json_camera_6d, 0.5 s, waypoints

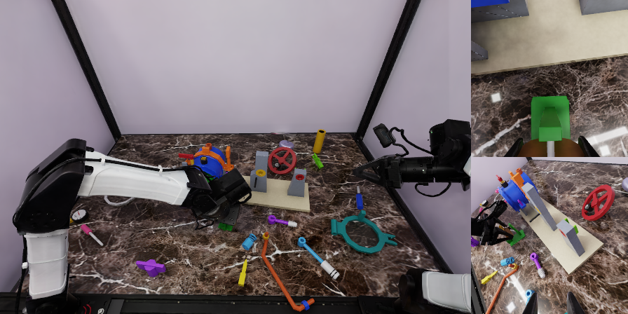R 320 36 592, -74 7 67, 66 -14 74, 24. L -27 172 707, 18 35 92, 96 16 -24, 47. Camera 634, -2 -76 -65
{"right": {"position": [0.320, 0.036, 0.592], "rotation": [-0.145, -0.988, -0.061, 0.659, -0.142, 0.738], "gripper": 0.024}, "left": {"position": [-0.027, 0.172, 0.707], "rotation": [0.233, -0.924, 0.302, 0.956, 0.161, -0.244], "gripper": 0.047}}

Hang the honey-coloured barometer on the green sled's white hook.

{"right": {"position": [0.319, 0.036, 0.591], "rotation": [-0.154, -0.986, -0.058, 0.655, -0.146, 0.741], "gripper": 0.024}, "left": {"position": [-0.025, 0.175, 0.711], "rotation": [0.236, -0.923, 0.305, 0.956, 0.164, -0.243], "gripper": 0.003}}
